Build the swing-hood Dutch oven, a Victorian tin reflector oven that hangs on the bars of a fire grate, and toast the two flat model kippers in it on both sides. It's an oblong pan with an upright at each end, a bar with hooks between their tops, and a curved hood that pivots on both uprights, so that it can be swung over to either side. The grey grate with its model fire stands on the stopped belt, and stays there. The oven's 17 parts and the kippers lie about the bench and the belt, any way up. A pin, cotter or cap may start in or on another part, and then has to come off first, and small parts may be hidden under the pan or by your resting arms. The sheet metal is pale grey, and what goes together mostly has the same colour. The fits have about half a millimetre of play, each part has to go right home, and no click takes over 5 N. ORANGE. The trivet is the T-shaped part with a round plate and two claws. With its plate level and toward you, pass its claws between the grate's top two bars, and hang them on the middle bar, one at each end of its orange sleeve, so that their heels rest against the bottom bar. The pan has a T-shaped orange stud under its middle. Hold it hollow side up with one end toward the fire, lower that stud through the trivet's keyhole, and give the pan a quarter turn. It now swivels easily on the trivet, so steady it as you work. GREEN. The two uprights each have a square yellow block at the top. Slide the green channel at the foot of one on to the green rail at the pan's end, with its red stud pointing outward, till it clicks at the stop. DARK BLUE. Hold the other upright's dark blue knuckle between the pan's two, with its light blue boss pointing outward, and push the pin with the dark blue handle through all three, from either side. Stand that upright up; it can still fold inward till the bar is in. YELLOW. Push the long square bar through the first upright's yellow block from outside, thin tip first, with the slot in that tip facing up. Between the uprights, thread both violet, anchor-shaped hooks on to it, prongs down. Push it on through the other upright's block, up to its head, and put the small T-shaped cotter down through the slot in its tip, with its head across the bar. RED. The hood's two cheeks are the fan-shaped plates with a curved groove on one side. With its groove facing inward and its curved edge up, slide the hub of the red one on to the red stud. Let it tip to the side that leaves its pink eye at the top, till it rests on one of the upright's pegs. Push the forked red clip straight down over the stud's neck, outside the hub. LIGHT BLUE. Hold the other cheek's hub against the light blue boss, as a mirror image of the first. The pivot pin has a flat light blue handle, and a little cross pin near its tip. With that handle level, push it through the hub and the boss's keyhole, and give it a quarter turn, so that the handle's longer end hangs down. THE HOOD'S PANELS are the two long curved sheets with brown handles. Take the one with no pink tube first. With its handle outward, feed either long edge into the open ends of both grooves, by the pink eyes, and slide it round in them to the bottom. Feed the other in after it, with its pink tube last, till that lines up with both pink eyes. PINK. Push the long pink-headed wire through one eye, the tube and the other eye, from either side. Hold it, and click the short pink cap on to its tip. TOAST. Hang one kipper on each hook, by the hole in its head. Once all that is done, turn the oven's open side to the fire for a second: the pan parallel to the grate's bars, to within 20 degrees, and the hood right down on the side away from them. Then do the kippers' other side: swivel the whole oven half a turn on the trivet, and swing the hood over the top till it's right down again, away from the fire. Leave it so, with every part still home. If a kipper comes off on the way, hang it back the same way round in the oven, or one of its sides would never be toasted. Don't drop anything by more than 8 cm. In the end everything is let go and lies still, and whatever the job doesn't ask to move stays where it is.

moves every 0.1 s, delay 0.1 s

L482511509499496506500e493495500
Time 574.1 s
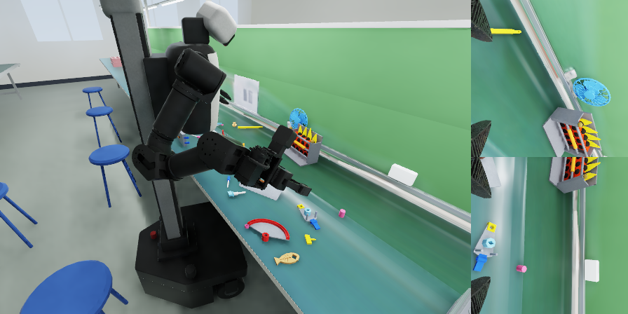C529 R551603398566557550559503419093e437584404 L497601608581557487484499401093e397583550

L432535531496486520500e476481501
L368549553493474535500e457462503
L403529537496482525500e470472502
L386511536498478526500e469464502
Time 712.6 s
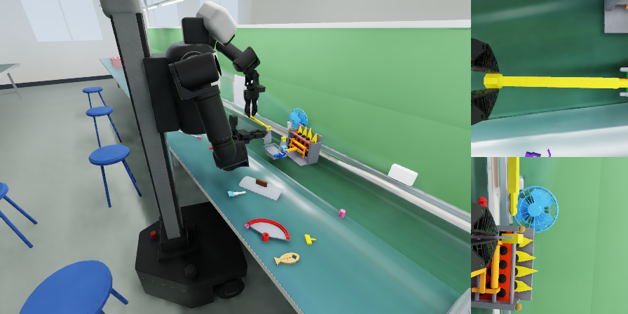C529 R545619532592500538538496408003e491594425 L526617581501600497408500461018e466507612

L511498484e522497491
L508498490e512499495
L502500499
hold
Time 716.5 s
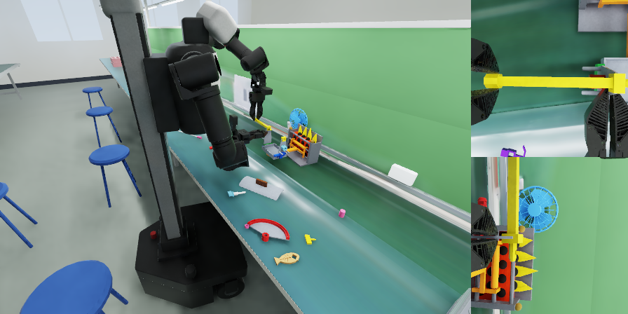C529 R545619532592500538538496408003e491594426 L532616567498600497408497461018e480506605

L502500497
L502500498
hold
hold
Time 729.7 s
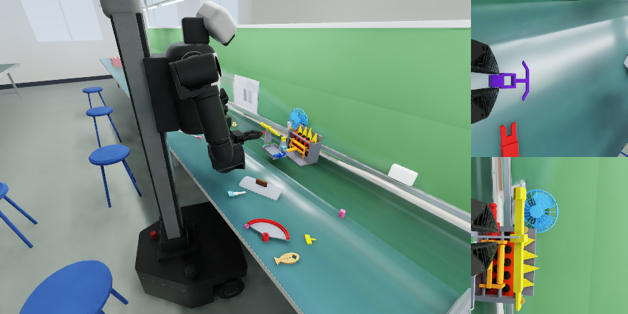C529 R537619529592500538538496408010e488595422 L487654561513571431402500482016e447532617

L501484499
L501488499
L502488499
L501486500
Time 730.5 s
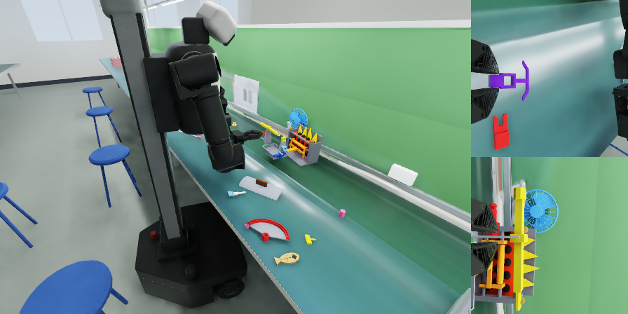C529 R537619529592500538538496408010e488595422 L486645561512571431402499482016e424534614

L502499500
hold
hold
hold
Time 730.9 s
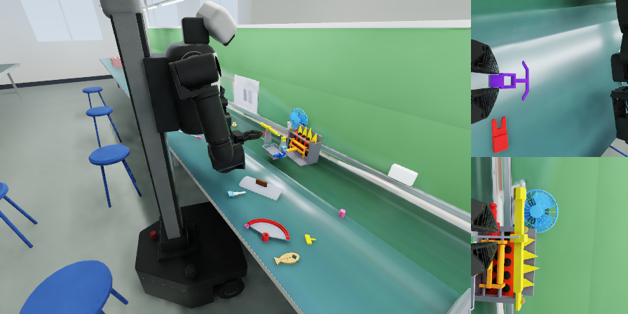C529 R537619529592500538538496408010e488595422 L487645561513571431402500481016e423534614

hold
R497501497e499500496
R492502490e497500490
R491502488e496499488
R495501493e498500493
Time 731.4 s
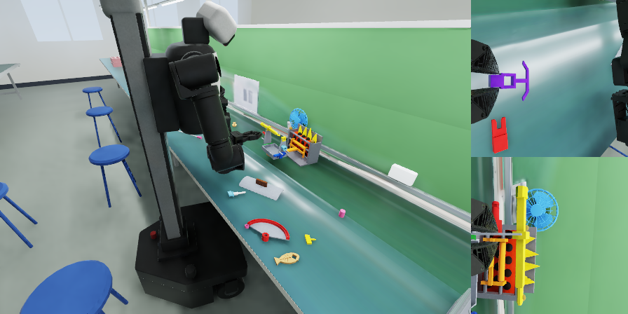C529 R536619527592500538538496408010e488595421 L487644561513571431402500481016e423534614

R499499498
R500499500
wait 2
R502501498500500501500e503499496
R510505490497499504500e510495487
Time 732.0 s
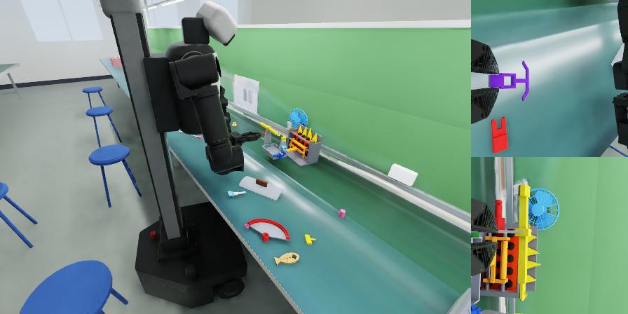C529 R535619525592500538538496408010e488594418 L487644561513571431402500481016e423534614

R519509480494498507500e519490475
R525510472492497509500e526483466
R524510467490496511500e530477460
R520507463490495513500e530470456
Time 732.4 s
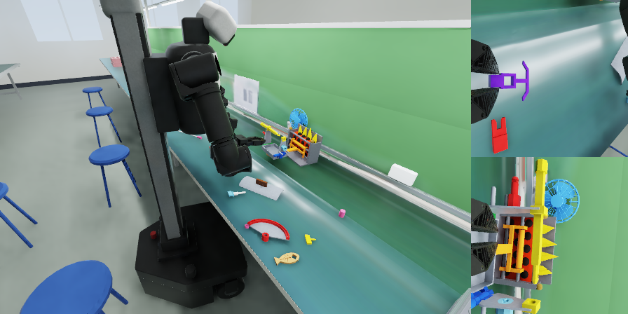C529 R542625516590516540542492410010e495589408 L487644561513571431402500481016e423534614

R512503462490494514500e527464455
R504499462490494514500e523461457
R496495466491493514500e517461461
R490492471493494513500e512464467
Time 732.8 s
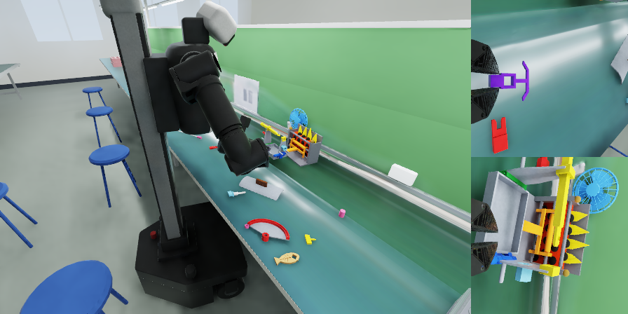C529 R544629500580542543551489415010e504576391 L487644561513571431402500481016e423534614

R489491478495495509500e507471476
R492493489497496505500e504483486
R497496496e502493495
R500498500
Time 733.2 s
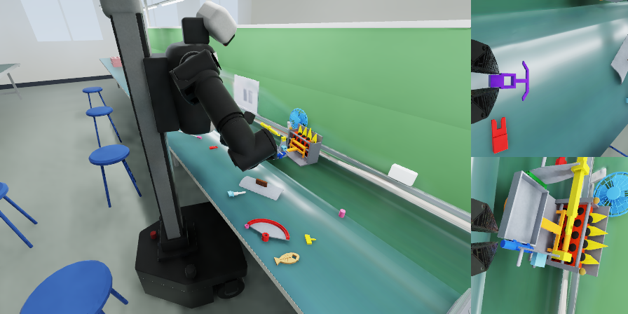C529 R540627492572554544558489419010e507566381 L487644561513571431402500481016e423534614

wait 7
L501499500e499501500
L505498499501501497490e498501499
L510496499502502494490e497502499
L516493498502503490490e497504498
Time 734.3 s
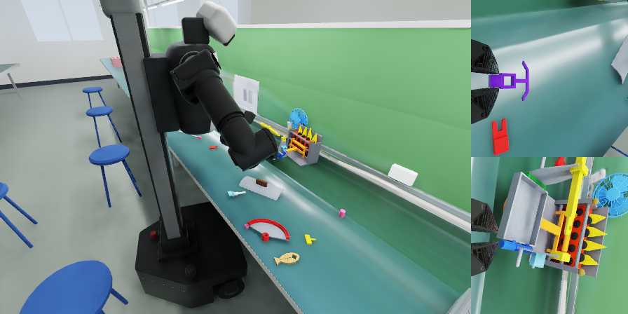C529 R540626492571554544558490419010e507565381 L488644561514572432402502483016e423535614

L522491496503505487490e496506498
L526489494503506485490e496508497
L530485491503506482490e496509497
L533482489503507479490e496510497
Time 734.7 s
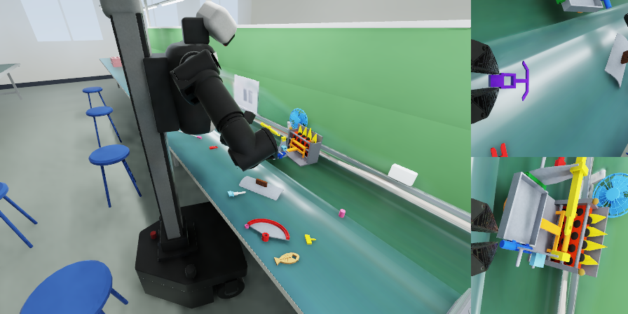C529 R540626492571554544558490419010e507565381 L497641559523571434403523491016e422537613

L535477485503509478490e498513496
L537474482504510476490e499515496
L538469477504512474490e501516496
L537466473504513473490e503518496
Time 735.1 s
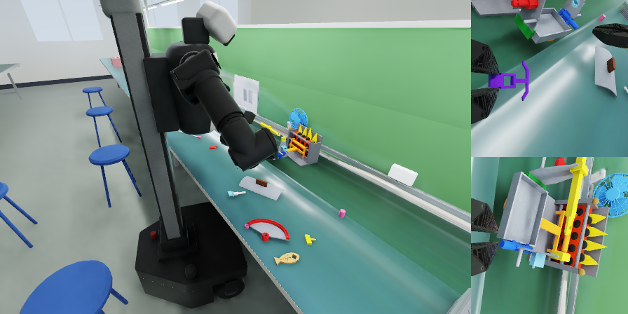C529 R540626492571554544558490419010e507565381 L511632553536565433416554506016e421542612

L536463469504514471490e506520495
L533460465503516471490e510521495
L529459462504517471490e514521496
L526459460505518470490e518521496
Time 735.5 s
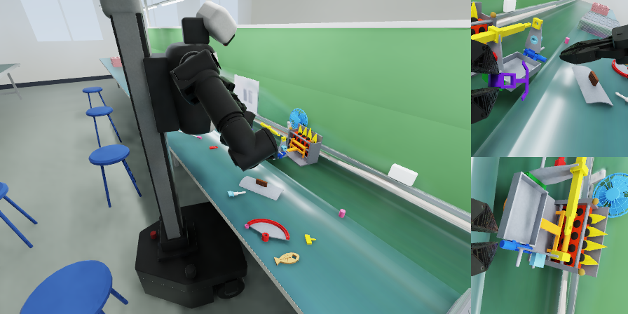C529 R540626492571554544558490419010e507565381 L524617541545552428448581526016e424550610

L521459458505520470490e522520496
L517461458506521471490e526519496
L514464459507521471490e530517496
L511467461509522472490e532514496
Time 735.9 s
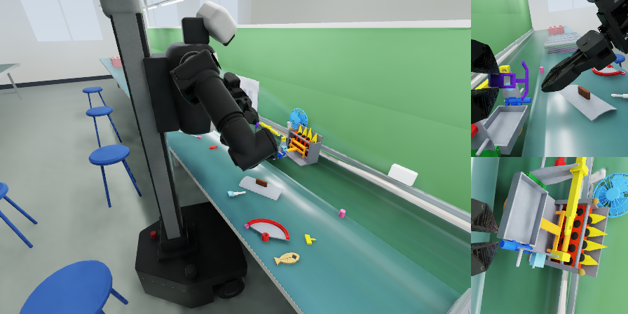C529 R540626492571554544558490419010e507565381 L532602524542540419496590542016e433557608

L508472464510522473490e535510496
L508475468511522474490e537506497
L507480473513521476490e538502496
L509482477514519477490e538499496
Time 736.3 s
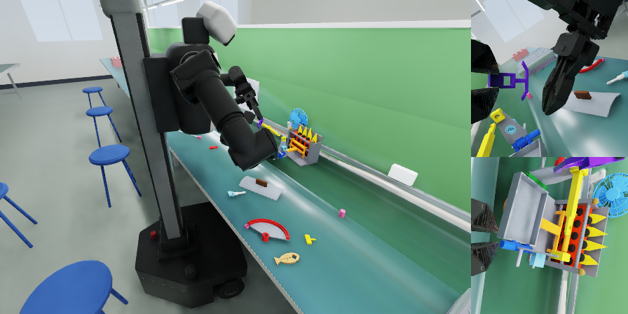C529 R540626492571554544558490419010e507565381 L535593511530540413543575550016e447560607

L510484482515518478490e538495496
L512486486515517479490e537492496
L515486491515515481490e536489496
L515487494515513483490e533486496
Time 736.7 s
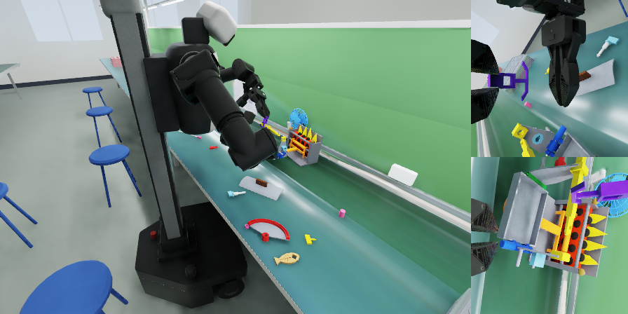C529 R540626492571554544558490419010e507565381 L539589506522551417574546548016e461558605

L517487497515511483490e531485496
L517487499514510485490e527484496
L516486500513508487490e525484496
L516487501512506488490e521485496
